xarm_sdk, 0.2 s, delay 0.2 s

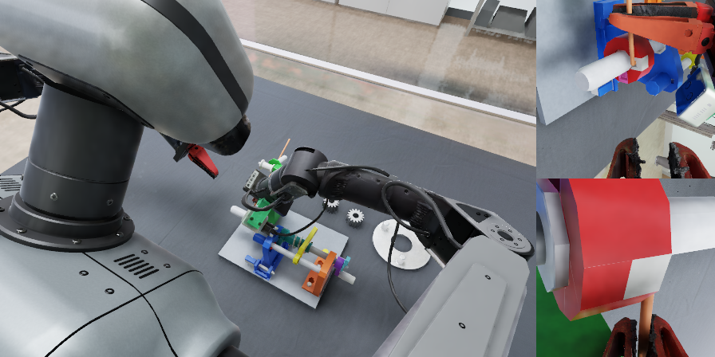R 380 45 110, 15 51 -85, -13 86 49, 3. L 342 140 186, -8 -81 -58, -4 -57 82, 13. Camera 4 -197 696, 57 33 -76, 50 -87 0
right.set_servo_cartesian([380.0, 44.6, 110.1, 150.0, 11.0, -177.8])
right.set_gripper_position(34)
left.set_servo_cartesian([342.1, 140.3, 186.4, 125.2, 0.9, -5.0])
left.set_gripper_position(127)

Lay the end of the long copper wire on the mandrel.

right.set_servo_cartesian([380.6, 43.3, 109.9, 150.2, 11.1, -177.7])
right.set_gripper_position(166)
left.set_servo_cartesian([350.3, 137.5, 187.2, 124.9, 1.1, -4.5])
left.set_gripper_position(296)
